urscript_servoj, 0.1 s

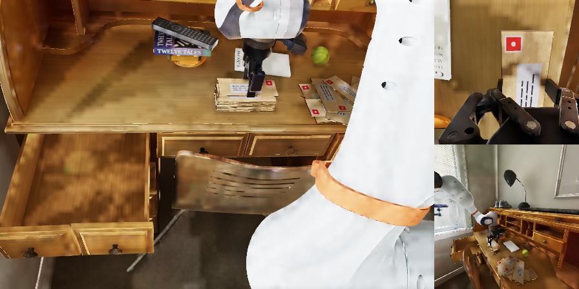R joints -21 34 6 -110 -6 143 -89, 604 -163 61, 0 -1 -100, -97 22 0, 69. Camera -70 233 713, 58 -29 -76, -32 -94 11
servoj([-0.3712, 0.5935, 0.1123, -1.9248, -0.1041, 2.4996, -1.5597])
rq_move(55)

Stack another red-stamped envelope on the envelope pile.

servoj([-0.3667, 0.6090, 0.1098, -1.9249, -0.1088, 2.5168, -1.5522])
rq_move(139)
